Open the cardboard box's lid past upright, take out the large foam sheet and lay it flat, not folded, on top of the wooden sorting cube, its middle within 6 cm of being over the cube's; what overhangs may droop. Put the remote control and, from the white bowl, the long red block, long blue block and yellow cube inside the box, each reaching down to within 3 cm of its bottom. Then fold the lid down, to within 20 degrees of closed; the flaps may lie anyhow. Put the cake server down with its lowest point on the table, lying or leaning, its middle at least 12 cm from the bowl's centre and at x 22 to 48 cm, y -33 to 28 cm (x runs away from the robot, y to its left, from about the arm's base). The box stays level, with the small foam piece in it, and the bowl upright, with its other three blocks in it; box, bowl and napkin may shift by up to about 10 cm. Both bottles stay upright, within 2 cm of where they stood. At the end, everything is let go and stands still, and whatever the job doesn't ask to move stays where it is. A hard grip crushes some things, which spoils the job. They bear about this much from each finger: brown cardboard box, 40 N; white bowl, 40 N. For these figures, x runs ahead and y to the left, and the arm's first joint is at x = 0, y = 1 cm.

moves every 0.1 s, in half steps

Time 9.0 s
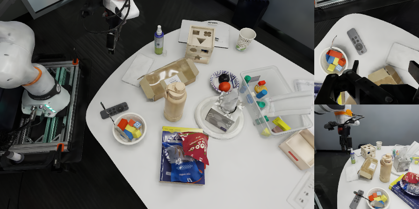C562 R453655394478596484508518598087e357554372

R498518476500508502494
R495536452500518504494
R497536452500518502500
R498544440500522502493
R500548434498524502493
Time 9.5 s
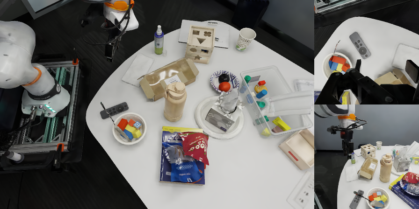C562 R451659388474596486515518597079e358554372

R500552430498526502495
R499558422498528502492
R499560420498530502492
R499558422496528502494
R499558420496528504492
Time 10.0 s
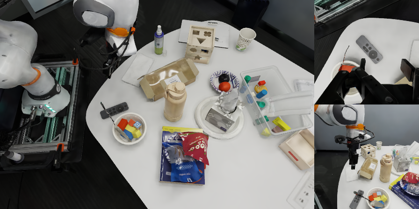C562 R450670374469595492531518593065e363553372

R499558420496530504492
R499558422496530504495
R499560420496530504493
R499560418496530504493
R499558422496528504493
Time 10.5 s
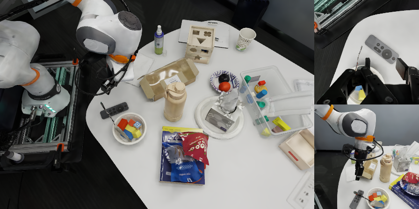C562 R448681360465594497547520586050e371553370

R499558424498526504488
R500552430496524504488
R500546438496522502491
R503538448496520502500
R505530458496516502500
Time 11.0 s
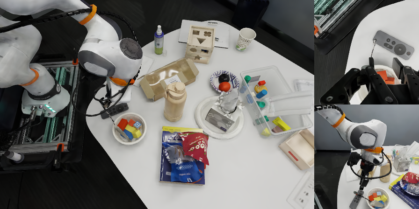C562 R447689349462593502557521579038e379553367

R506524464496512502500
R508518465496510500500
R510514469496510500500
R510512469496508500500
R510512469496508500500
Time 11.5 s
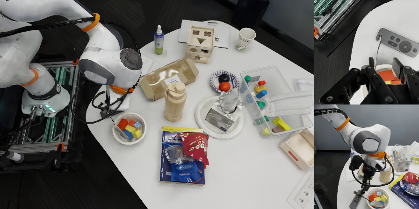C562 R446693346462592504561522576038e383553366

R510512469496508500500
R510510471496508500500
R511508477496506500500
R511504481
R511502483
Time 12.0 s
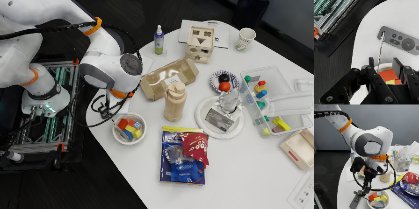C562 R446694344462592505563522574038e384553365

R511500485
R511500485
R509500487
R505500492
R504500496
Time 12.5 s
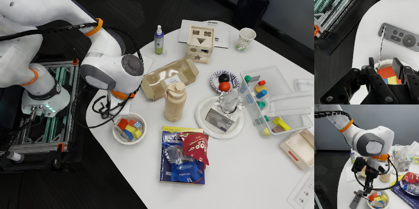C562 R447694342462592504564523573038e385554364

hold
hold
hold
hold
R490516503500500500492
R484528505500500500492
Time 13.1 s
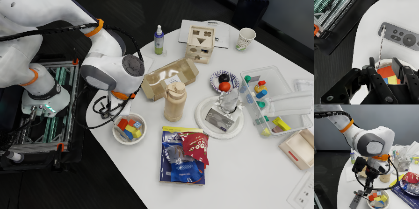C562 R448695342462592504564524573033e386554364

R480538505500500500494
R478536505
R478534505
R480528505
R482524503
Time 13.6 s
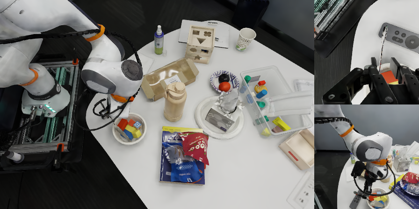C562 R446700342461592504564524573030e389554363

R482522503
R482520503
R482520503
R484516503
R486512503
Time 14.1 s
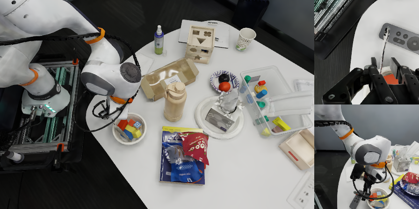C562 R444703343461592504564524573030e391555363

R488508503
R490504503500500500478
R490502503500500500478
R490502503500500500474
R490502503500500500483
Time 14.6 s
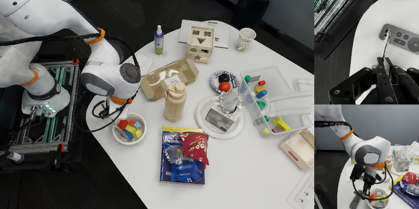C562 R444704343461592504564524573005e391555363

R492500501500500500492
R496498500
R496498500
R496498500
R496498500
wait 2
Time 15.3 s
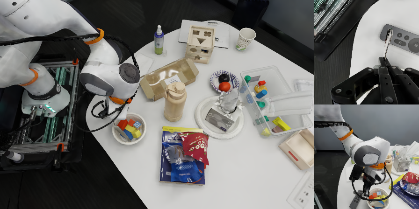C562 R443704343461592504564524573002e391555363

hold
hold
hold
R498472502
R494446504
R491422509
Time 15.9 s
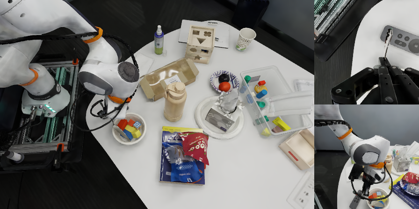C562 R442702343461592504564524573002e388554364

R489406515500500498499
R501426544495498492499
R511450573491496487499
R514474587491494487499
R518494601489494487499
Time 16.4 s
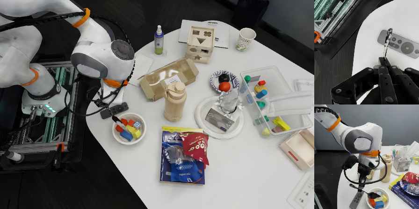C562 R443692348465594499564525573002e375553368

R527508603489496485499
R533518604489496483499
R527516582493498486499
R527516582495498486499
R532518586493498484499
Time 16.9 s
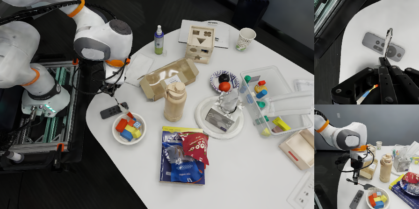C562 R447694364474596489564525573002e373553372

R534522596491496483499
R527518582493496486499
R527530580493496488499
R529540578491496487499
R533552584489494485499
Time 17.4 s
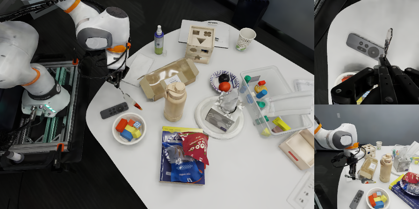C562 R451697377485597481565524572002e375553374

R525546573491494491499
R518564563494496492499
R517578551495496492499
R519590547495496492499
R513578541
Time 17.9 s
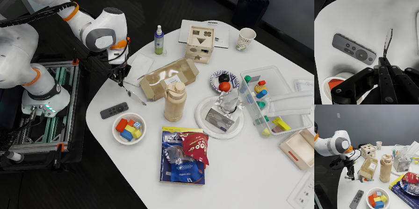C562 R453706384494596474564524573002e385554375

R512576537500500500499
R516566531502500500499
R522560527502500498499
R520554525
R519548523
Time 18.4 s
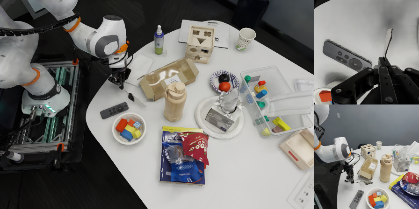C562 R452717386496596472564524573002e399557374

R519538521
R519534519
R517532519
R517532519
R515532519
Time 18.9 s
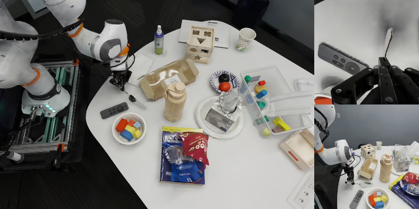C562 R452722386496596472564524573002e405559373

R515530519
R515524519
R515518519
R517514519502500500521
R517512519500500500521
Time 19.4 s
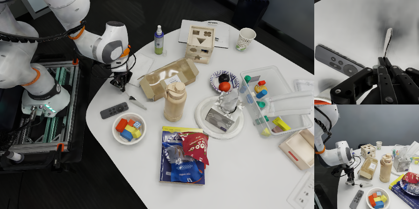C562 R453724387496596472564524573009e408561372

R513510517500500500538
R507510512500500500529
R502506502500500500520
R500502498500500500511
R500498496
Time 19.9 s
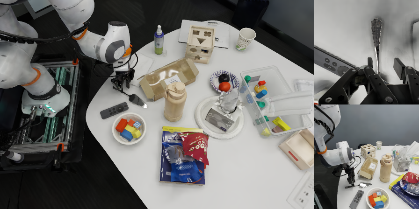C562 R455725389495596473564524573043e411562373

R500496498
R500496498
R498496498
R498496498
R498496498
R498496498
R498496498
R498496498
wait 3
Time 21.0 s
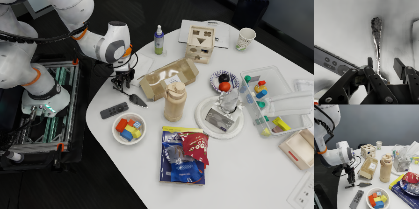C562 R455725389496596473564523573043e411562373

hold
hold
hold
hold
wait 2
R505464508498498500500
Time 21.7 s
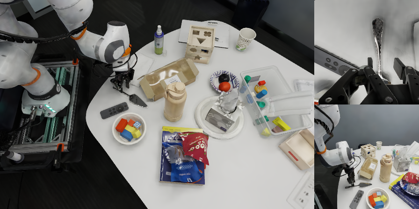C562 R454725389496596473564523573043e409561373

R509428515
R524412527486484501500
R534406532474470502500
R542428537466460502508
R547450547464458504508
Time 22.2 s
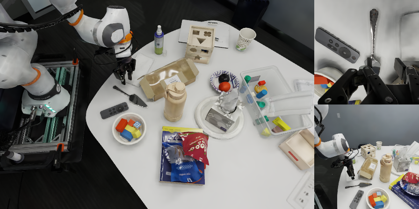C562 R460712394502593463555530578048e400558376

R553468551464456506505
R557480548462456506500
R561490550462456506500
R561498552462456508500
R562502556462456508506
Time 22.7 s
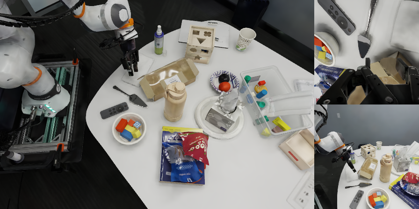C562 R469705401516583446532547582051e404560381

R562504558460456509506
R562504558460456507500
R562506560460456507500
R562508558460458507500
R562510558460458507500
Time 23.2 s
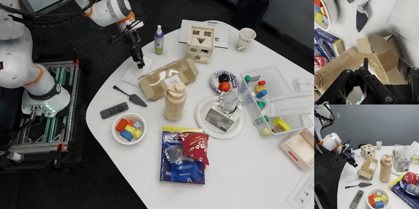C562 R480704409533569436508565575056e414566388

R564514558460458507506
R564516558458458507506
R564518556458458505500
R564520556458458505500
R562520554458460503500
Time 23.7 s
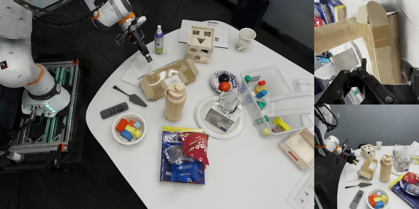C562 R489704417550556434490579560062e420573395

R557520550460464503500
R547518541468472502500
R538524526472482502500
R529526514476488500500
R524528506480492497500
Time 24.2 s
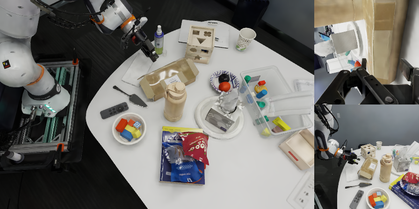C562 R497707423562545436480588543062e425580401

R520528505482494497500
R518526505484496497500
R518524505484498497500
R516522507484498497500
R516522507484498497500
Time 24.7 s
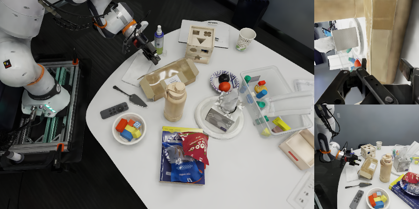C562 R500710422565540435481591537062e427584403

R513518509486498499500
R509514509490498499500
R507508510492500499500
R507506510492500499500
R507504510492500499500
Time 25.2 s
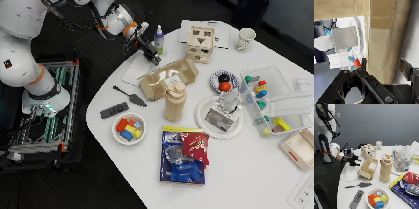C562 R500712422566539435481592535062e428586405

R505504508492500499500
R503506508494500500500
R502506506
R502504502
hold
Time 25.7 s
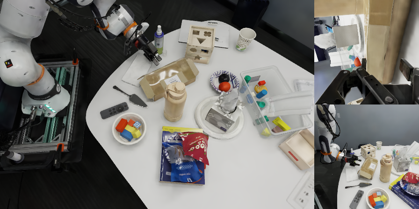C562 R501713423566537434481593532062e429588407

hold
R498498498
R496498498
R496498498
R496498498
R496498498
R496498498
R496498498
hold
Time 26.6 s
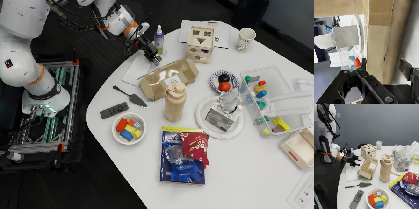C562 R501713423566537434481593532062e429588406

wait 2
R509496483496502498500
R518492465492502495500
R527494452490502495500
R531496446492502495500
R524500460494500496500
R517502477
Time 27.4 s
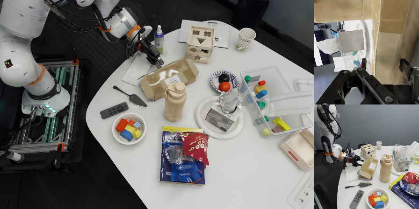C562 R504711415564533430484594529062e429588406

R509490491496494498500
R508478499496494496500
R506458500496494496500
R506442500496494496500
R502430500496494496500
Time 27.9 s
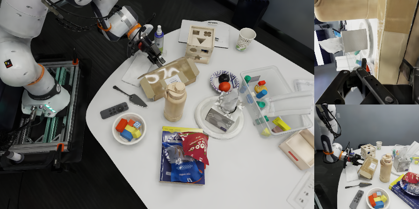C562 R506707415564532430484595528062e428586405

R500424498496496498500
R496424494
R494428492
R493448490
R491470491
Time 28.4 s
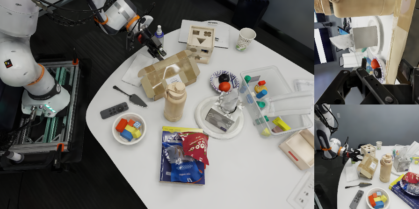C562 R506695416565530431485595527062e423579402

R493488488
R493498490
R495502490
R495500492
R498498494
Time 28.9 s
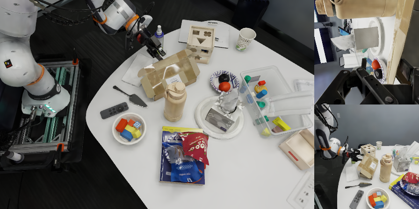C562 R505695415565530430484595526062e423578401

R500498496
hold
hold
hold
hold
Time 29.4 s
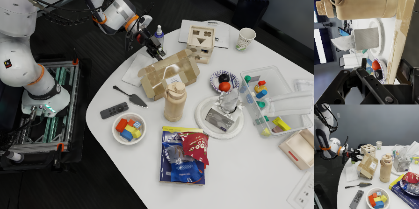C562 R505694415565530430484595526062e422578401

hold
R504510500506506506490
R506520496511514511490
R508532494517522521493
R512542493522528527500
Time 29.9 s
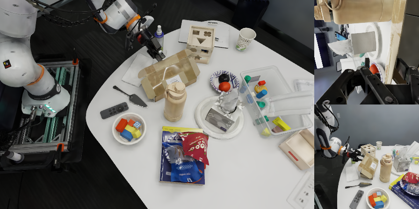C562 R505696413559536428481593531052e423578400

R519548491524530529491
R523554488522530527491
R525554486517522521483
R525554486511514513489
R518548495507508510492
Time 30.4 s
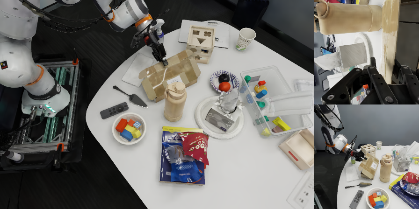C562 R508700408546548425476588542032e427579396

R510540501504504506500
R507530510504502506476
R509524513504502504476
R509520513504502504472
R509520511504502504481
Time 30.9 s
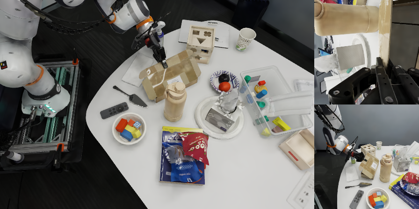C562 R508703408544550425475587543009e428580395

R509518509504502502490
R506514506502502502493
R506498502508502505493
R508484497515502509493
R511464489527502516493
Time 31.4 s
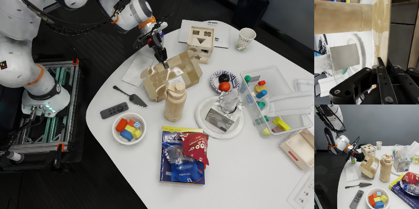C562 R510705409541555428472583548007e429580394

R515448477537500520493
R516436467544500523493
R511430459546500525493
R503436456546498525493
R499446458546498525493
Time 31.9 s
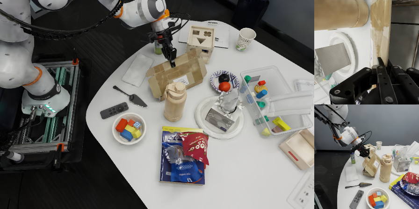C562 R517697405528580447462560570007e424572382

R495458458546498525493
R495464458546498525493
R495472458546498525493
R495476456546498525493
R495482456546498525493
